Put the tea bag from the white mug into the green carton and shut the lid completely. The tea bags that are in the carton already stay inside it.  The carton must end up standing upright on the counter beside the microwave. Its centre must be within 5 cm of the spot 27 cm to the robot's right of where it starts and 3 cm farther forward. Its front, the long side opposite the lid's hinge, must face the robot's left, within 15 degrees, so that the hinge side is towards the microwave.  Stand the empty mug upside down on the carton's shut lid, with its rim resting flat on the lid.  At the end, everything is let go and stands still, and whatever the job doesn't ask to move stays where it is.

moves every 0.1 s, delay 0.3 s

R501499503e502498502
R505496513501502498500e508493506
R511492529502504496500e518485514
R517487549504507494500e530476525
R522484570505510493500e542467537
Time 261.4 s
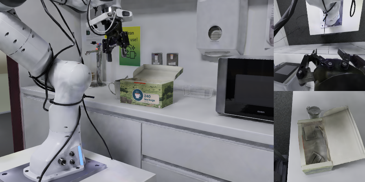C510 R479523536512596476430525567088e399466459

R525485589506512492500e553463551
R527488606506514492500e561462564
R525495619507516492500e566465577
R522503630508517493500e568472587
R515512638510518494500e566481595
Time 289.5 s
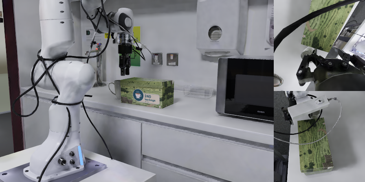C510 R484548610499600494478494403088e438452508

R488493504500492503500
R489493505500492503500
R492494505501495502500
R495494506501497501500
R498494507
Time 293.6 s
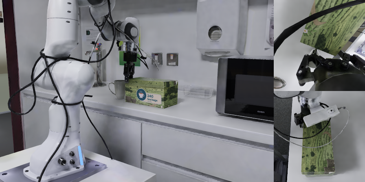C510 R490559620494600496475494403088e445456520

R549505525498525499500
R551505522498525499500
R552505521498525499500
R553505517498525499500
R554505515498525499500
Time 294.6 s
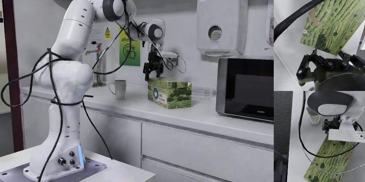C510 R524559633491600500427493432088e462470537

R553504492498524499500
R551504488498524498500
R549505483497523498500
R546505479497523498500
R544504476497523499500
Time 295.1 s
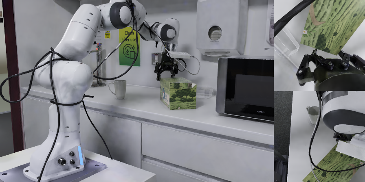C510 R542559632491600503411493454088e470477541

R542504473497523499500
R540504470497523499500
R539504468497523499500
R537505466497523499500
R535505464496523499500
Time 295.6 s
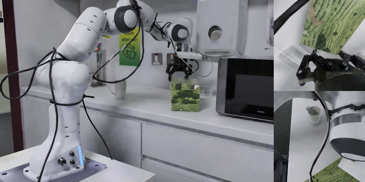C510 R558559624492600505403493479088e476481540

R534504464497523499500
R532505464497523499500
R530505464497523499500
R527505467497521499500
R523505471497519499500
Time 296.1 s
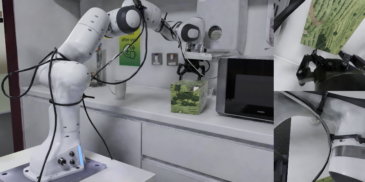C510 R572559612492600506400492504088e481482537

R520505474497518499500
R518505475497517499500
R513506481497513499500
R508506488497509499500
R500505504497506499500
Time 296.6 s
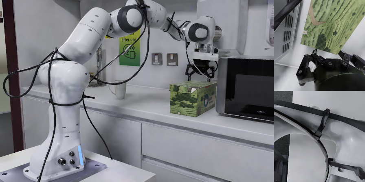C510 R581559601493599508404491526088e484482533

R494505518497504498500
R485492525497504498500
R478479530497503498500
R471465522494500499500
R466457512492496500500
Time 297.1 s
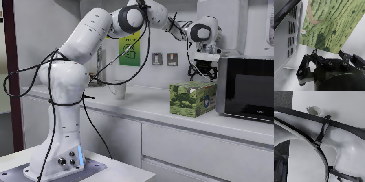C510 R582559600493599508406491532088e484483533

R464456496487491500500
R463459486483488501500
R463462480481485501500
R465465479481483501500
R466467479481481501500
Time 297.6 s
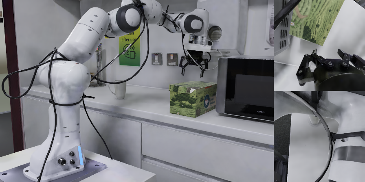C510 R571548607490599501404490527088e481482536

R467466479481481500500
R478475485486486499500
R488484491491492498500
R497492494494497497500
R501497494496499497500
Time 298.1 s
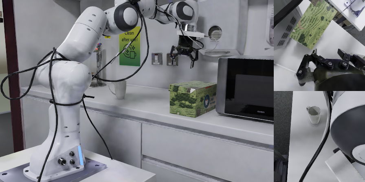C510 R557535600486597479401488507088e477480538

R502498495496499496500
R502498496497499496500
R501498497497499497500
hold
hold
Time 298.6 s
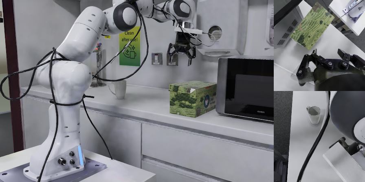C510 R555533599487596474401488504088e476480539

hold
hold
hold
hold
hold
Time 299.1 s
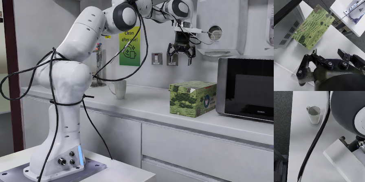C510 R555533599490595472401490502088e476480539

hold
R500501502
R500501502
R501501502
R501500502
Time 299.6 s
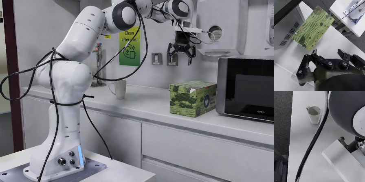C510 R555532598490595471401490503088e475480539

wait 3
R497502502e499500500
R490508505498497501500e497499502
R477516510494493502500e493498504
R463524515490487502500e488496506
R448530520486480501500e483493507
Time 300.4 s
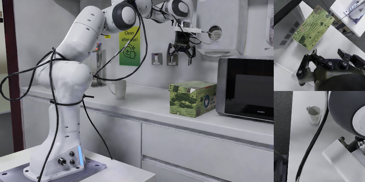C510 R555533598490595471400490503088e475479539

R435532524483474500500e477490506
R424531527482469498500e473486505
R416527528482464495500e469483503
R411520529482459491500e466480499
R408512529483455488500e465478496
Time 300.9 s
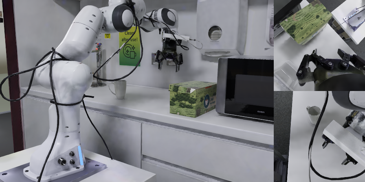C510 R542541605494591459402487487088e471479542

R405504531486452485500e464477492
R405496531489450482500e465476489
R406489531493450480500e467476486
R409483529497451480500e469477483
R414479527500454480500e473479482
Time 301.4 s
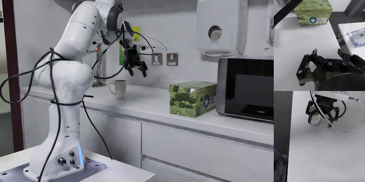C510 R500550622535576446426488434088e457474545

R422477523502459482500e477481482
R434477518503465484500e482484483
R450479514504473487500e487488486
R472483510504482491500e493491489
R493487508504492496500e499494492
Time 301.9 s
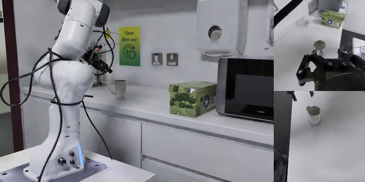C510 R463546633575562476473495404088e445468542

R506490507503498498500
R512491507503501500500
R512491507503501501500
R512492507503502501500
R512491506503502501500
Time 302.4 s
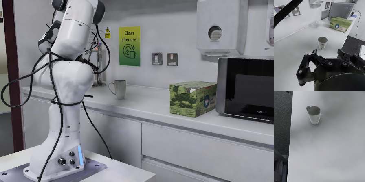C510 R447543635585552498499498400088e440465539

R509492505
R505494504
R500496503
R498498502
R498500501
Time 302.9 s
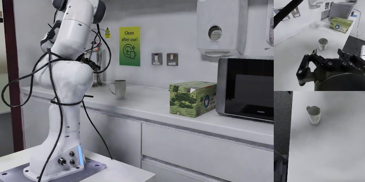C510 R450542636585552498498499400088e441464538

hold
hold
hold
R506515500499500494491
R511528499499500487491
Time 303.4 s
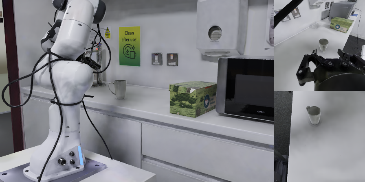C510 R450540637585553499498501400088e442465538

R513533498499500485495
R513543496499500482492
R514545496499500481491
R512537496499500482491
R513535496499500483491
R513531496500501483491
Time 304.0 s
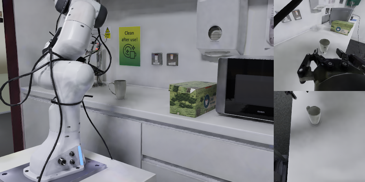C510 R454549637591542500500500400075e442469544

R513527496500501484494
R509520496500501487500
R510513497500500491489
R511506498501500494489
R512501498501501495492
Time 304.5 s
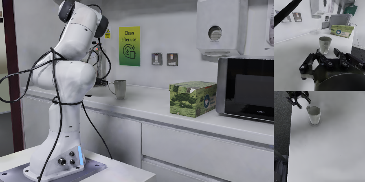C510 R460562637597525500500499400061e443477553

R512500497501501496500
R511501497501500496500
R511502497501500497500
R511503497
R511504497
